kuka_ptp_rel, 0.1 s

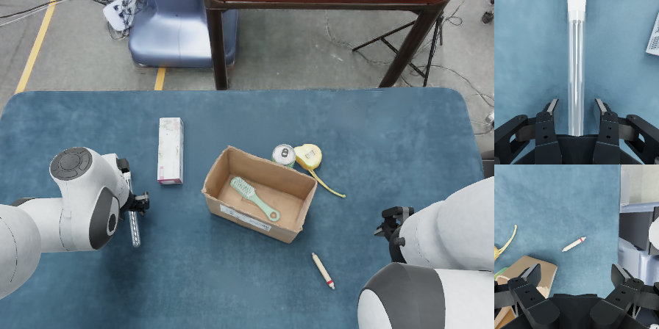R joints -1 -41 0 -153 1 112 46, 328 -250 302, -1 1 -100, -100 3 1, 85. L joints 2 16 1 -143 0 160 -59, 464 285 27, -1 0 -100, 30 -95 -1, 43. Camera 257 -17 873, 39 0 -92, 3 -100 1

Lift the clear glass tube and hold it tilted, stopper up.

L: PTP_REL {A1 0.03, A2 0.20, A3 -0.02, A4 0.00, A5 0.00, A6 0.21, A7 0.01}
